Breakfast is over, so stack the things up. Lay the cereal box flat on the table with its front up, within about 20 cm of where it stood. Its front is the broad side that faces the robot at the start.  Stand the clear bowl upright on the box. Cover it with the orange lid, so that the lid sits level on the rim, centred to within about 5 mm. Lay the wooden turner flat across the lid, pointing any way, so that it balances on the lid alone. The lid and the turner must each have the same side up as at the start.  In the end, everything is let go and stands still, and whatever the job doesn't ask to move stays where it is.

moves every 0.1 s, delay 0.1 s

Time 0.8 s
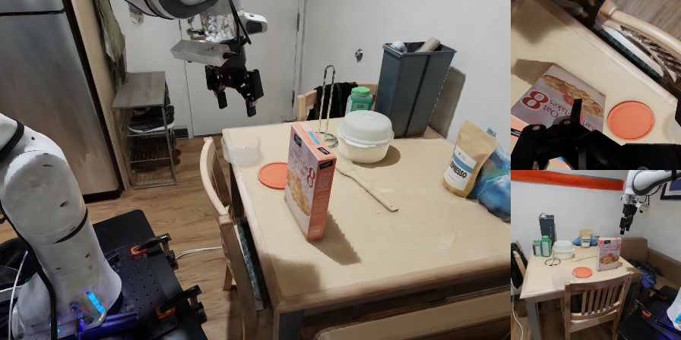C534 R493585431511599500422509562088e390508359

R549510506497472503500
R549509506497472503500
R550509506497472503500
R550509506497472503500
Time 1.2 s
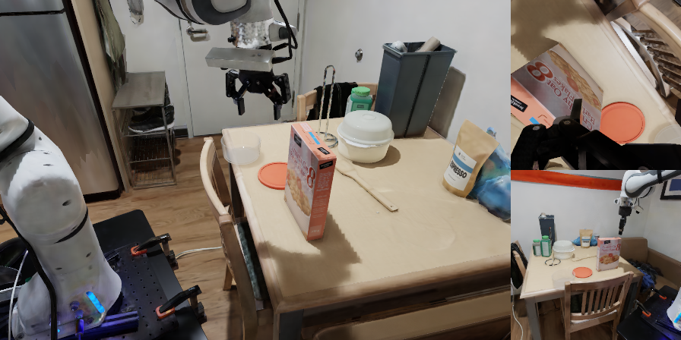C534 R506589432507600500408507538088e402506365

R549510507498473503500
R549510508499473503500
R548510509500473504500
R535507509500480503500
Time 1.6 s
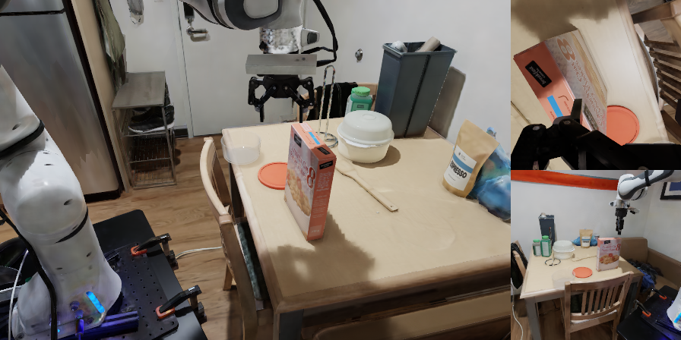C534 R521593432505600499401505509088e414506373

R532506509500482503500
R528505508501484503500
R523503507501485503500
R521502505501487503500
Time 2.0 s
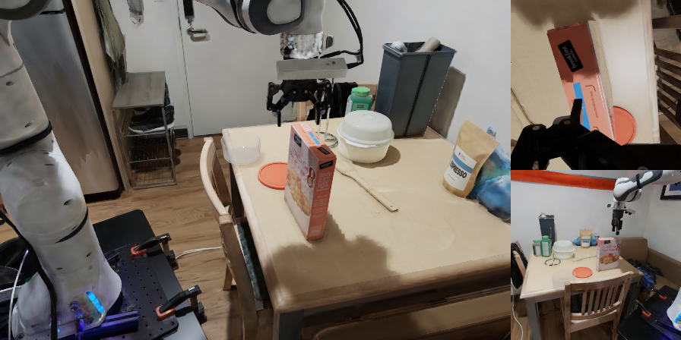C534 R529595434504600499400504492088e422508378

R518502503501488503500
R516501503501490503500
R511500501501493503500
R509500501500494503500
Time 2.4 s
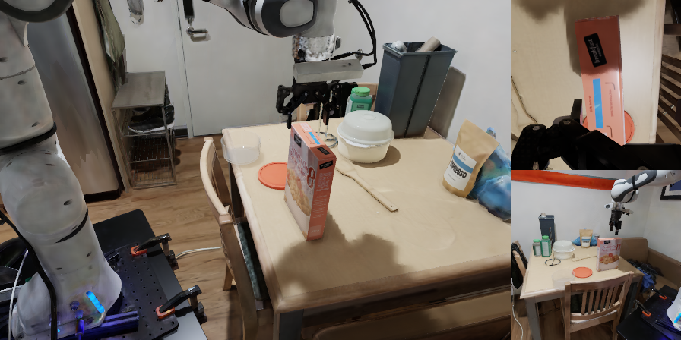C534 R534596434503600499402503483088e426509381

R508500501501494503500
R508500501501494503500
R509500501501494503500
R509500501501494503500
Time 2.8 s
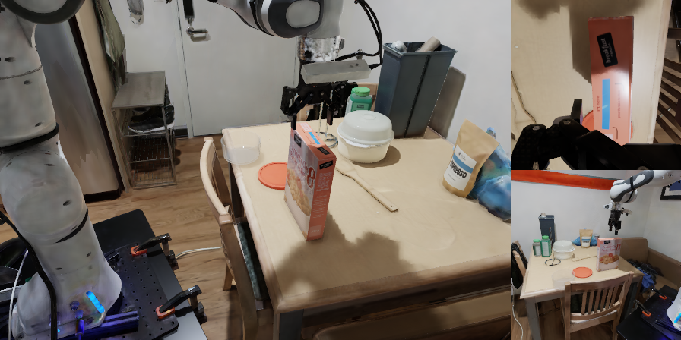C534 R537597435502600499403502477088e429510383

R506500501501496503500
R504499501501497503500
R501499500501498502500
hold
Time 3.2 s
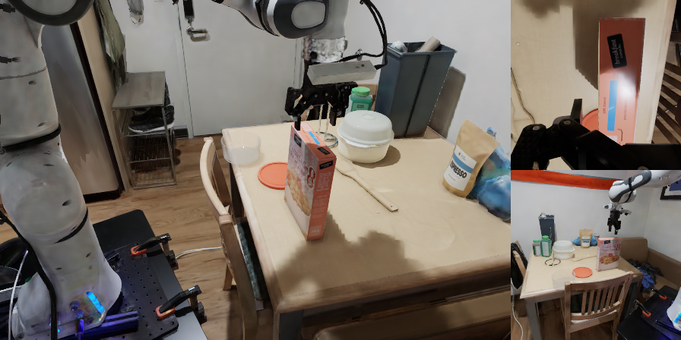C534 R538597435502600499403502474088e430510384

R499498500
R499498500
R500498499
hold
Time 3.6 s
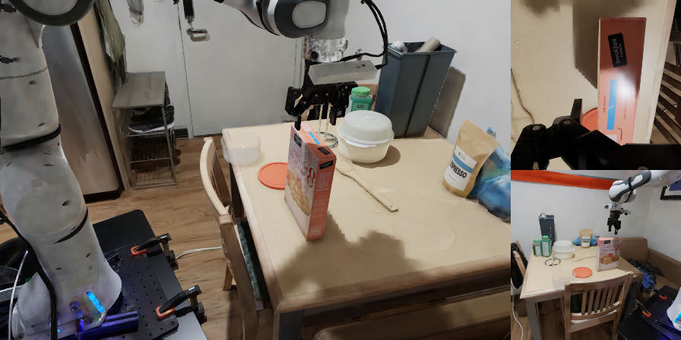C534 R538597435501600500404501473088e431511384

hold
hold
hold
hold
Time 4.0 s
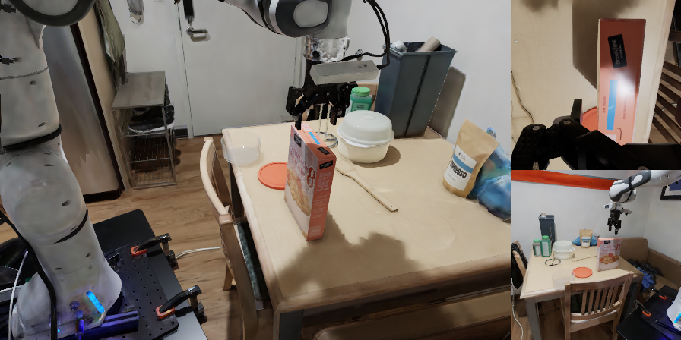C534 R539597435500600500404500473088e431511385

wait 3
R499511507
R499521514500501500500
R499521513
R500526513
R501527509
R500523507501503498500
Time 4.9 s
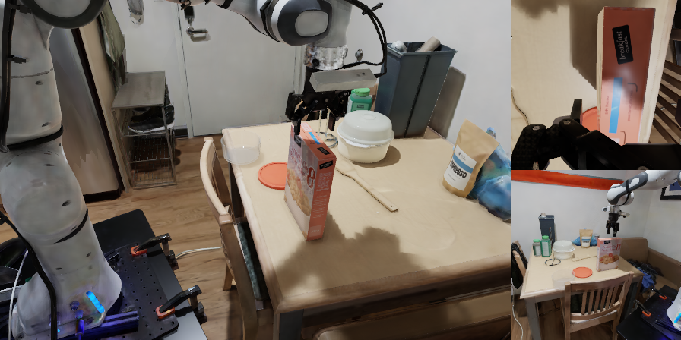C534 R538603437499600500404498472088e433512386

R499522505501503498500
R498519504501503498500
R497515503501502498500
R497514503
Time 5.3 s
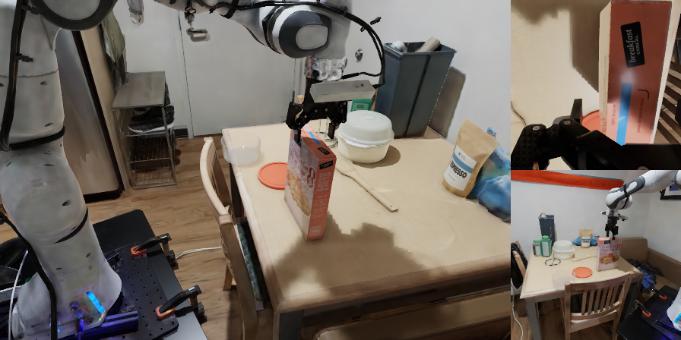C534 R539608438498600500404498473088e435513388

R497513503
R497512503
R497511503
R497511503
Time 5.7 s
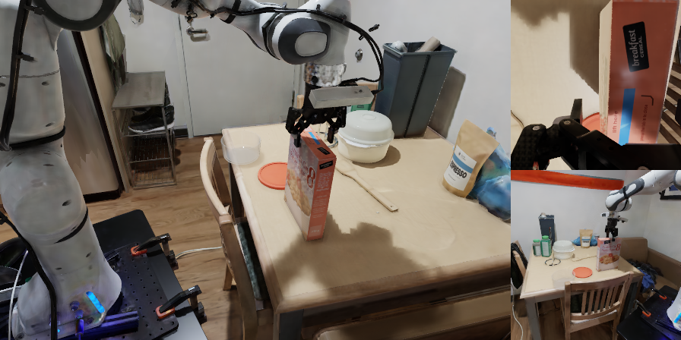C534 R539611438498600500404498473088e436513388

R498510503
R498510503
R498508503
R497506503
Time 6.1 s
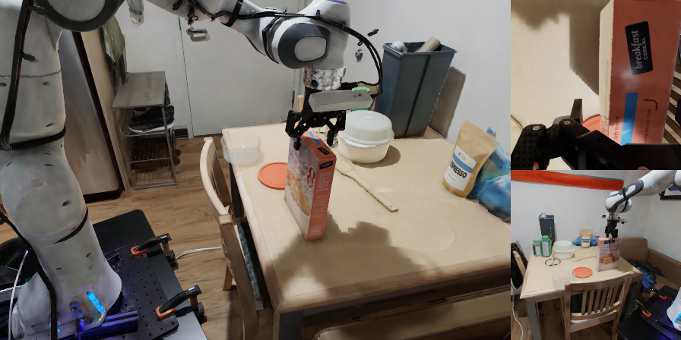C534 R539614438498600500404498473088e436513388

R497504503
R497503502
R497503502501502498460
R497503502501502498460
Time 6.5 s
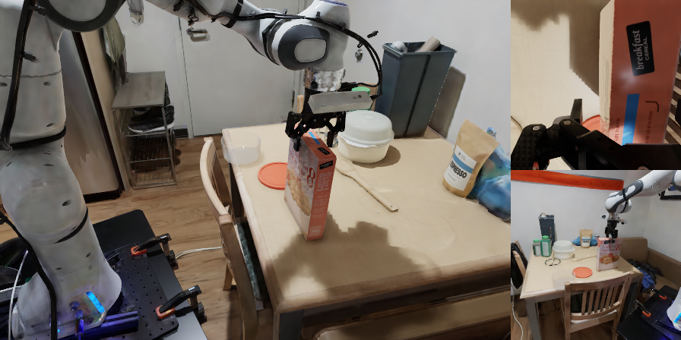C534 R539614438499600500404498473087e436514389

R497502502500502499460
R497500501500501499460
R498498499500501499460
R499497498500500499460
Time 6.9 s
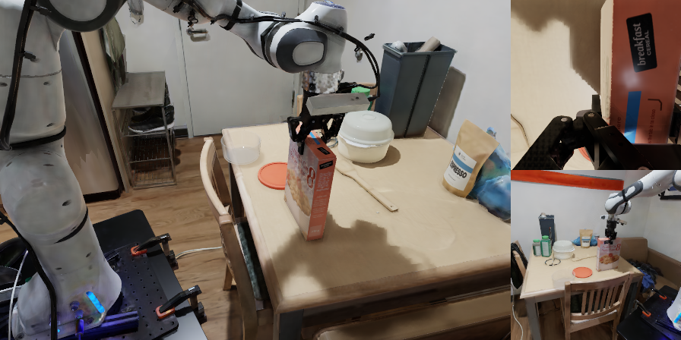C534 R539615440500600500403500474048e436513389

R499497497500500500460
R499498497500500500460
R499498498499500500460
R500498498499500500460
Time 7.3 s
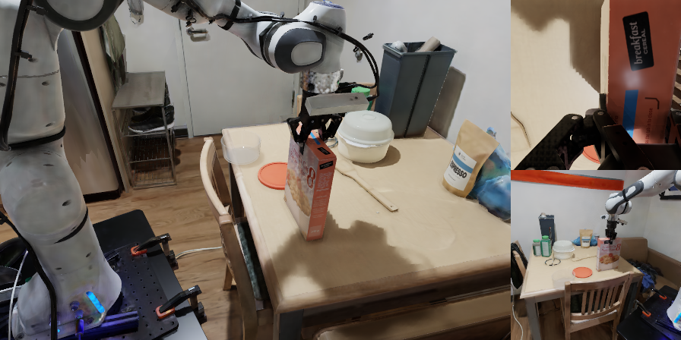C534 R538615439500600501403500475043e435513388

R500498499499500500460
R501498499
R501498499
R501498499
R500498499
R500498500
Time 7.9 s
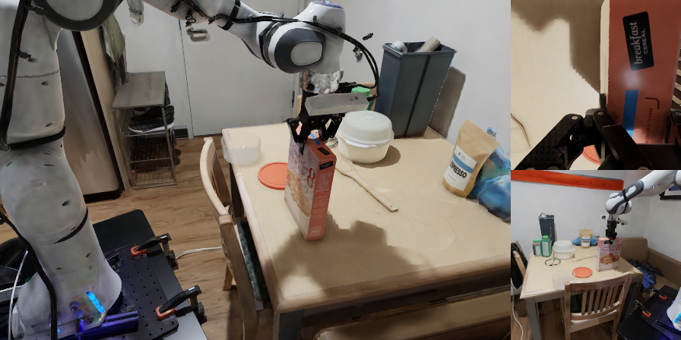C534 R538615439500600500403500475043e435513388

hold
hold
hold
hold
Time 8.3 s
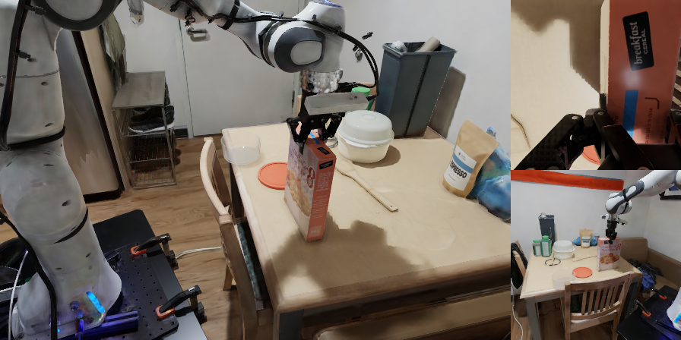C534 R538615439500600500403500475043e435513388

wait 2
R501492501500504500490
R500484502500508500490
R495483506500516500490
R490485510500521500490
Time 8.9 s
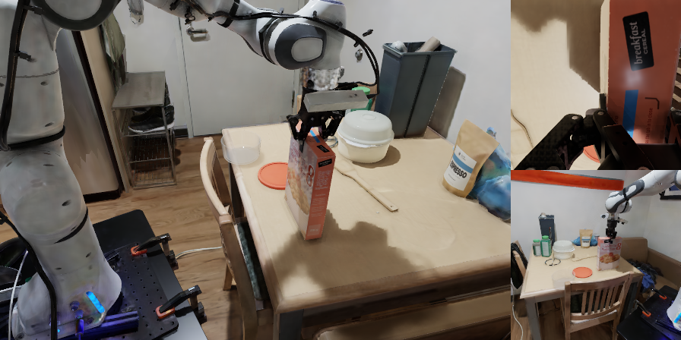C534 R538613439500600500402500480043e435513388

R485492513500525500490
R482497515500526500490
R480501516500527500490
R479503515500527500490
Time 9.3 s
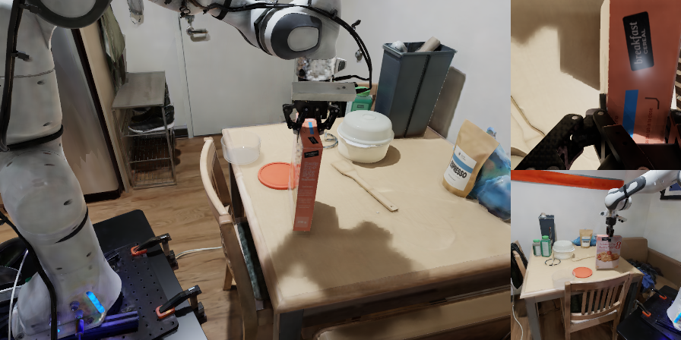C534 R535609443500600500400500505043e433512387

R478503513500527499490
R478503513500527499490
R478503513500527499490
R479503513501528499490
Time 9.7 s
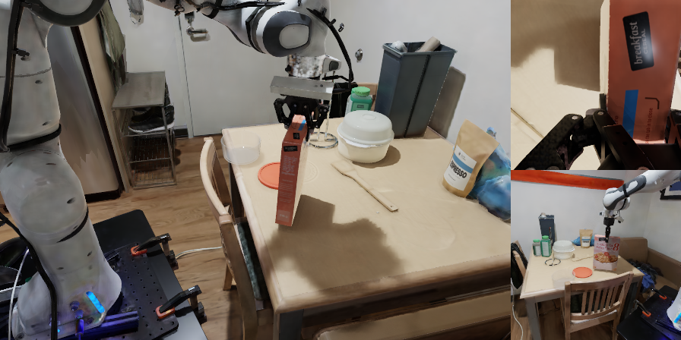C534 R529609448499600499406499535043e430511387

R479503513501528499490
R480503513501528498490
R481503513501526498490
R483504512501523498490
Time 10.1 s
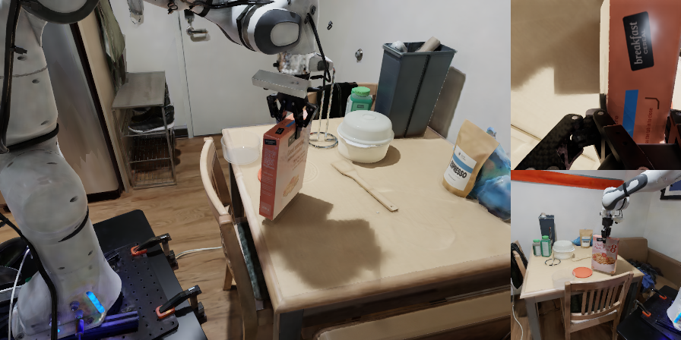C534 R524609451498600499418499558043e428510387

R486504510501519498490
R489505508501516498490
R491506507501514498490
R491506506501513498490
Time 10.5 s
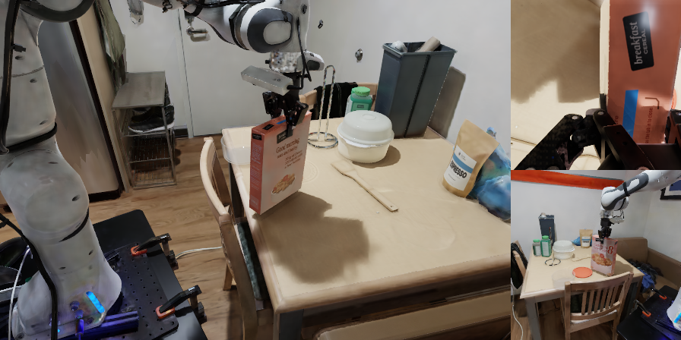C534 R520609455498600499433500574043e427510387

R493506505501510498490
R494507504501510498490
R494509504501510498490
R496508503501507498490
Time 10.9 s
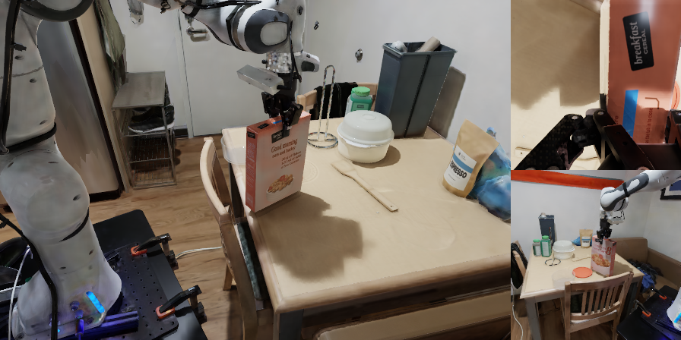C534 R518610456499600499440500580043e426510387

R496507502501504498490
R498505502
R498504501
R499504501
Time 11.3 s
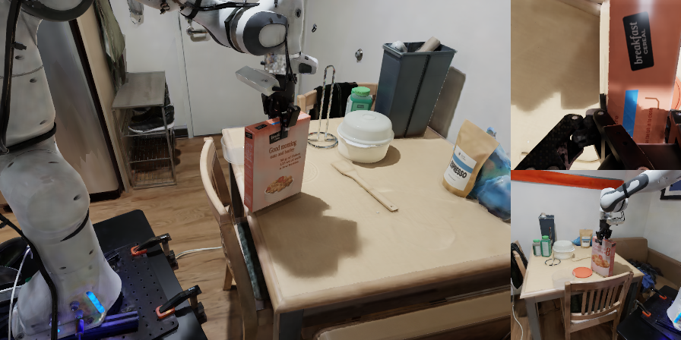C534 R518611456499600498444501583043e426510387

R499504501
R498503501
R498502500
hold
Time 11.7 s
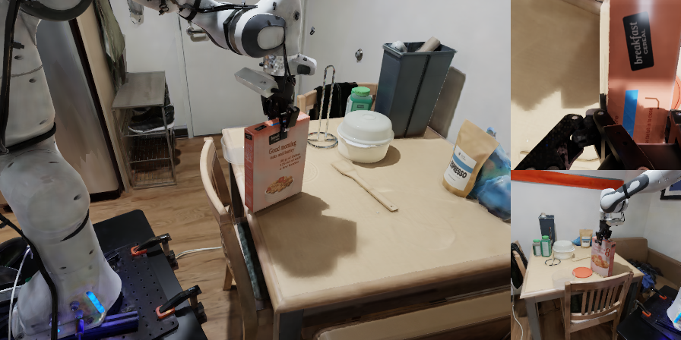C534 R517612457500600499444501583043e426510387

hold
R501499498
R502499499
hold
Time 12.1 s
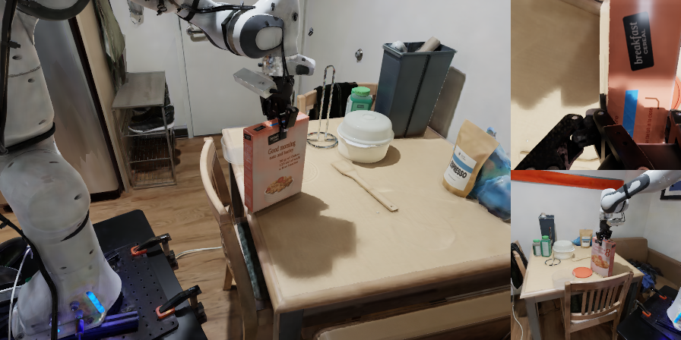C534 R517612457501600500445501583043e425509386

hold
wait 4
R509500488506500505490
R517500477512500509490
R516500477513500509490
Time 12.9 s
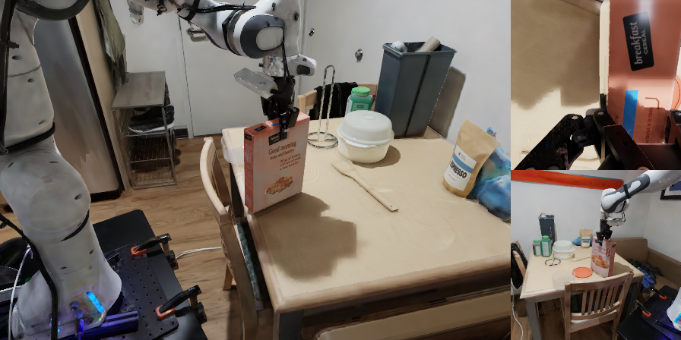C534 R518612455499600501445499583043e426509386

R520503471515500511490
R519505470517499512490
R514506478516499512490
R517510476517499512490
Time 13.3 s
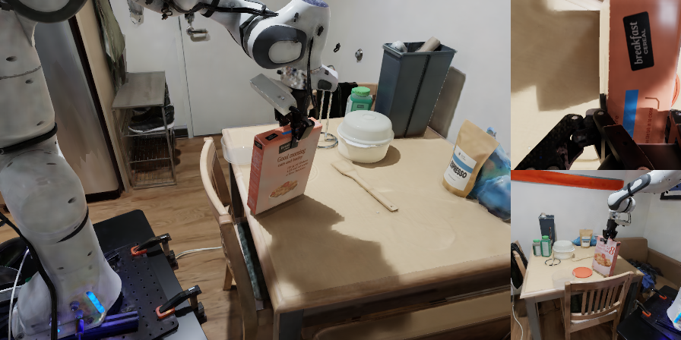C534 R524612445491598515446482583043e428510383

R520512476518498513490
R519511482517498512490
R523514480518498512490
R526517480519499513490
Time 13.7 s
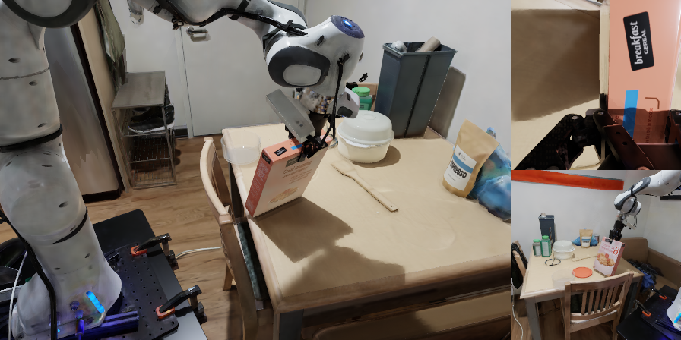C534 R528615435481593530449464578043e433511382

R523515484517499511490
R525519482519499512490
R526521482520499512490
R524519486519499511490
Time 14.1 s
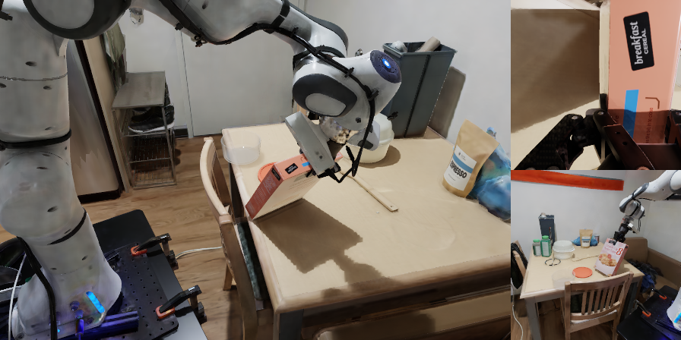C534 R533620427471585543454448572043e443516382

R526523484519499512490
R526526484521499512490
R523523488519499511490
R524528487519499511540
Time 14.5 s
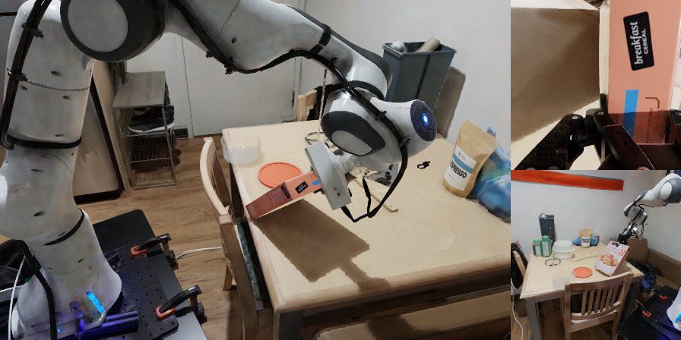C534 R538627419463574556461433563043e456524381

R524533487518499510540
R522530490515499509540
R521537492512499506538
R520540493509499503529
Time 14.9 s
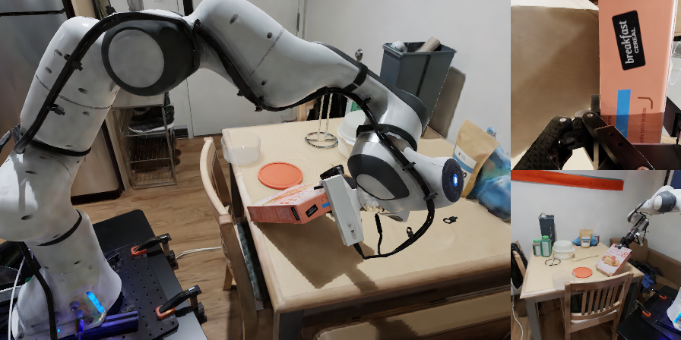C534 R543636412456562565468422553067e468536378

R518538496507499502520
R515539497507499501511
R513537499506500501500
R511529501506500501500
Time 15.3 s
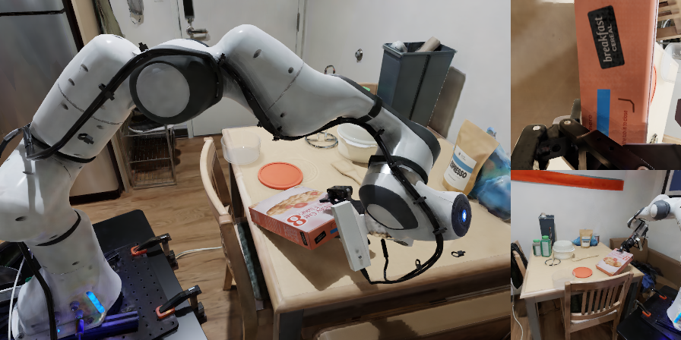C534 R546646409455561565468421552087e474544376

R510526502506501501500
R509523504506501500500
R508519505506501500500
R508518505506501500500
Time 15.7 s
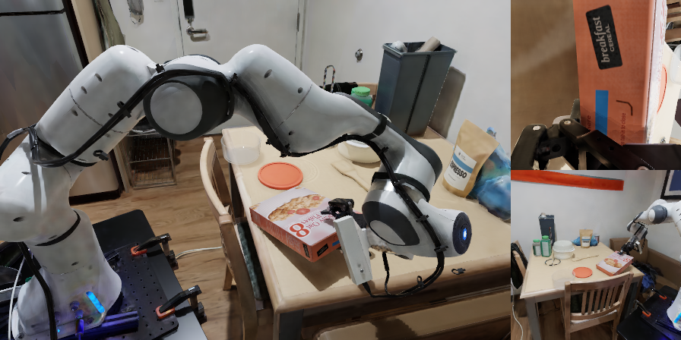C534 R547654407454561565468421552087e478550375

R508517505506502500500
R507516506506502500500
R507516506506502500500
R507515506506502500500
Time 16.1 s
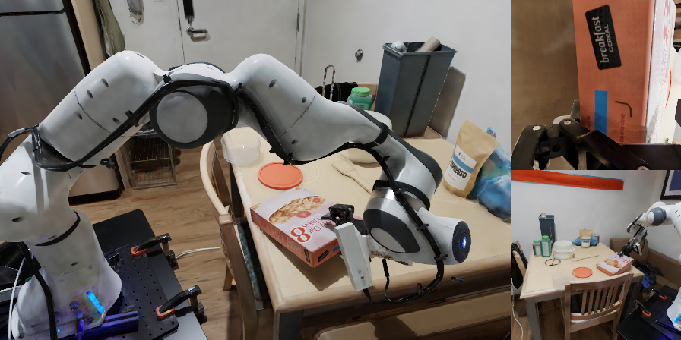C534 R548657407453560565468420551087e479553375

R507513506506502500500
R506513506506502499500
R506512507505502499500
R506510507505502499500
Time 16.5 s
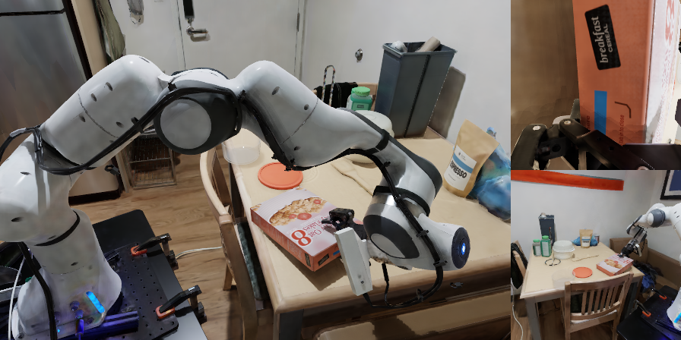C534 R548660407453560565468420551087e480555375

R506507507505502500500
R505506507506502500500
R505505507506502500500
R505505507506502500500
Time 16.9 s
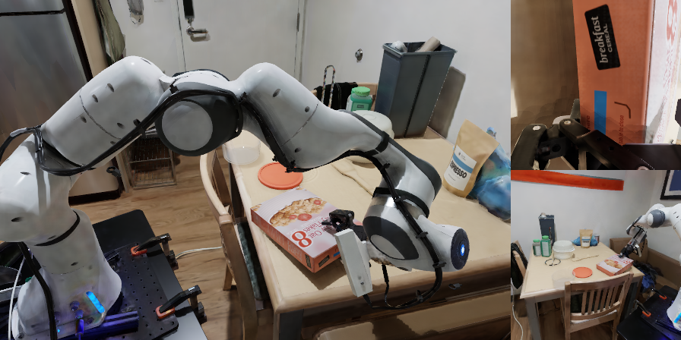C534 R548661407453560565468420551087e480555374

R504504507506502500500
R503504505505501500500
R502503503503501500500
R501501502
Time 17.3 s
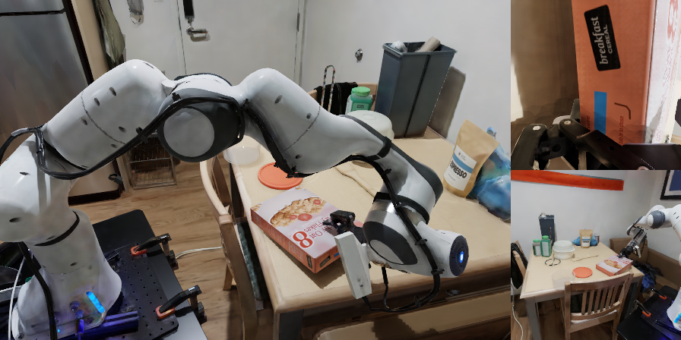C534 R549662408455558568468418548087e481557373

hold
R499498501
R499497500
R498498500
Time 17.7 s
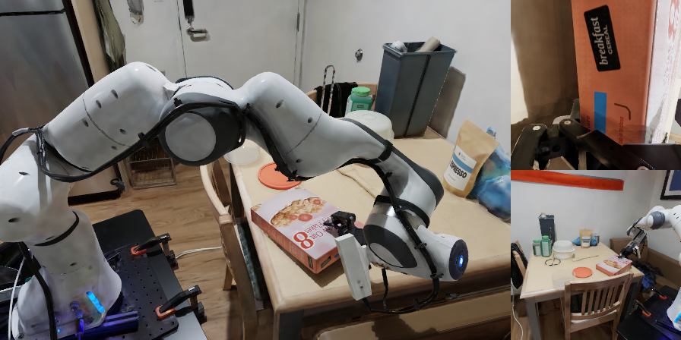C534 R550663408455557569468418548087e481558373

R498498499
R498498499
R498498499
R498498499
R498499499
R502499494
R506499488
R510499482
R513501478
R515498474
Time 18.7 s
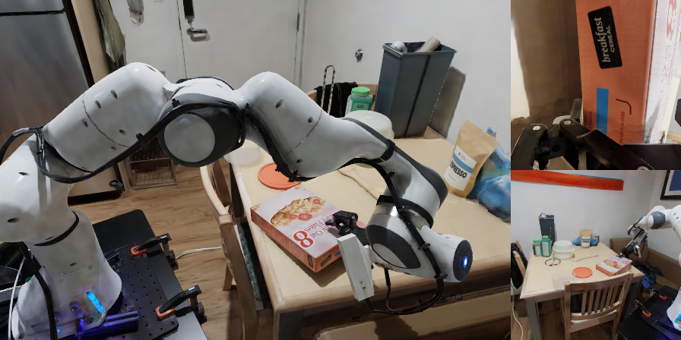C534 R551661407455557569468418547087e482558372

R517495472
R513476478494499498500
R509459485490498496500
R495454509486498494500
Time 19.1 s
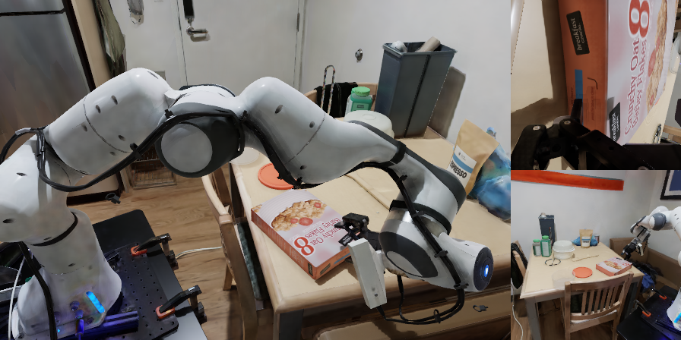C534 R555656400457557570467418547087e481558369

R481453530485498493500
R470469542485499493500
R463487545486500493500
R460501541487501493500
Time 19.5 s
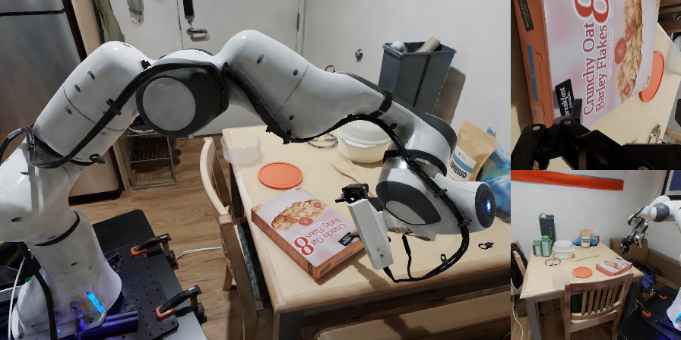C534 R555641409459567562460426554087e475545375

R467508524490502495500
R469509520490502495500
R471508520490502495500
R471507526489501494500
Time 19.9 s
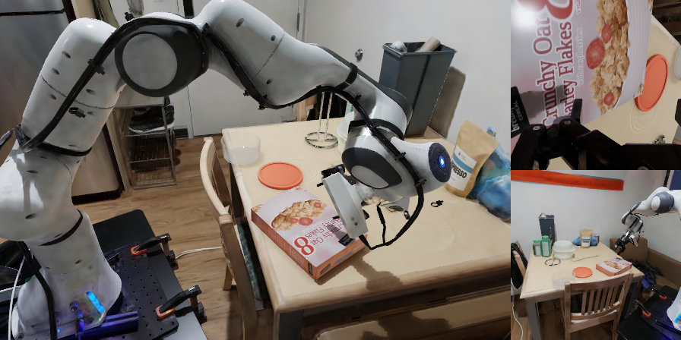C534 R546642422463574556456433560087e465534383

R476505521490501495500
R475504525490501494500
R475504527490501494500
R473505530490501493500
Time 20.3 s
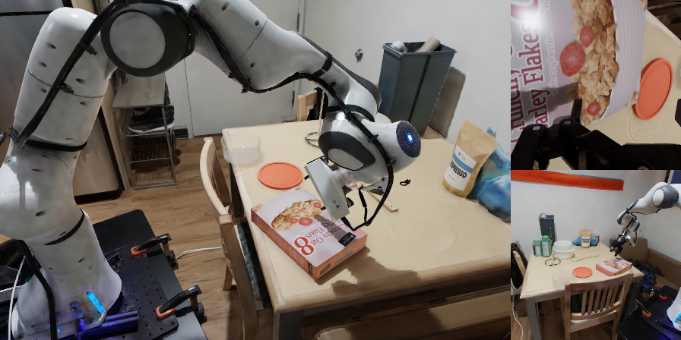C534 R539642432466579551454439564087e459528387

R478504523491501494500
R478503524491501494500
R478503525490501493500
R476503529490501493500
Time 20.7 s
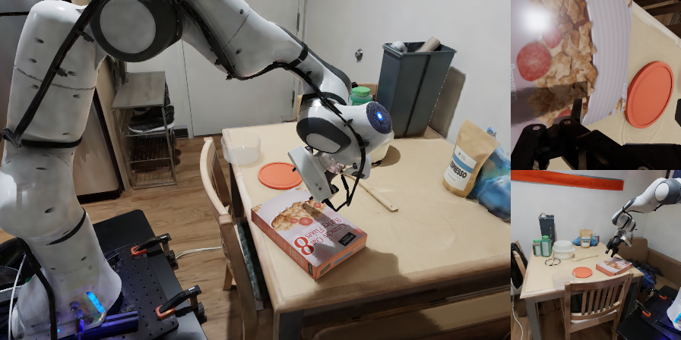C534 R534643441469583546451444567087e454524390

R480503523491501494500
R480503525491500493500
R480503525491501493500
R479503529490501492500
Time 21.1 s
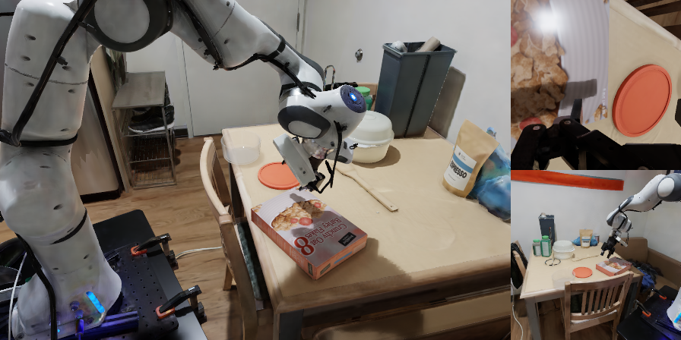C534 R527643452473588540448452571087e448521394

R483502523492501493500
R482502525492500493500
R482502526491500493500
R480502530490501492500
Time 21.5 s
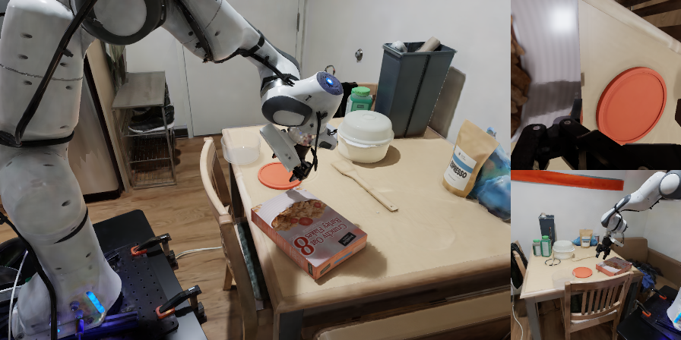C534 R521644461476591534446458573087e444520396

R484502524492501493500
R483501527493501493460
R483501528492500492460
R482501531492500492460
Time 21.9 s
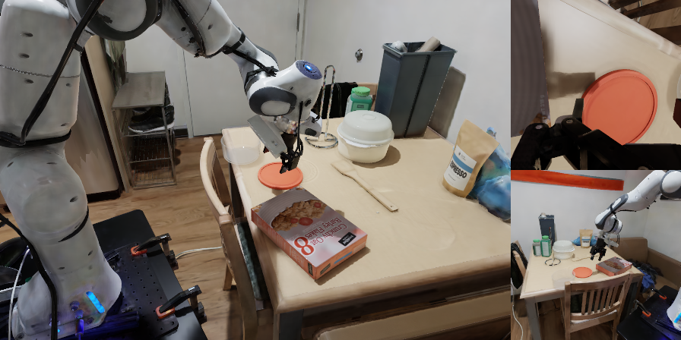C534 R515644471480594527444466576080e441520400

R486501526493500493468
R485501529493501493478
R486502530493501492487
R485502535492500492500
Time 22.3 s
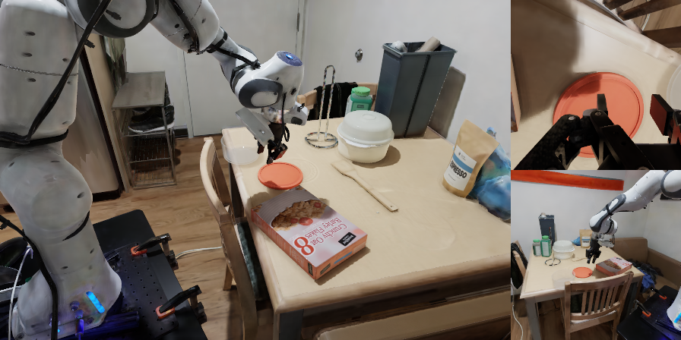C534 R508645480485597520442475578043e437520404

R490502530494500493500
R490502534494500493500
R492504536493500492500
R490506541492500492500
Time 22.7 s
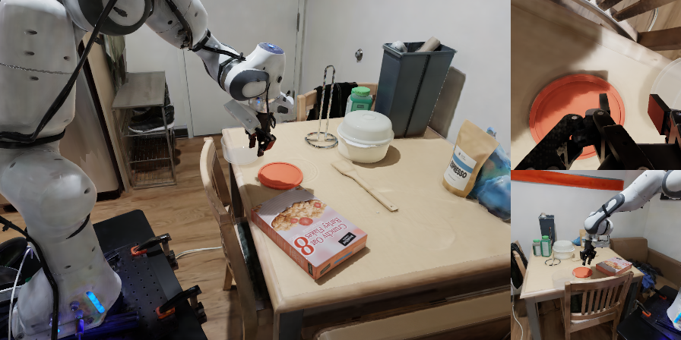C534 R501643489489599513441483579043e434520407

R493507535494500493500
R491508537493500493500
R491508537493500493500
R489506541491500493500
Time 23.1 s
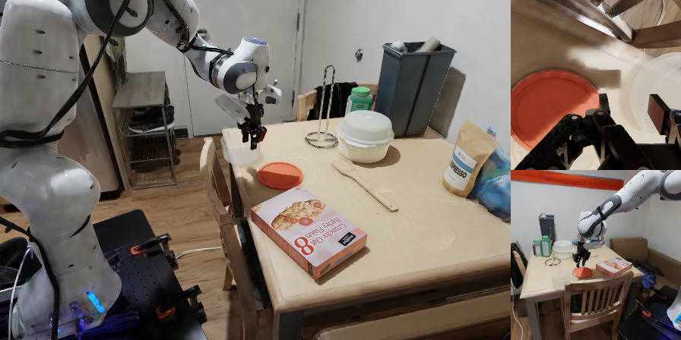C534 R496644499494599509440490579043e432522412

R493506534493500494500
R492506536492500494500
R492506537492500493500
R490506541491500492500
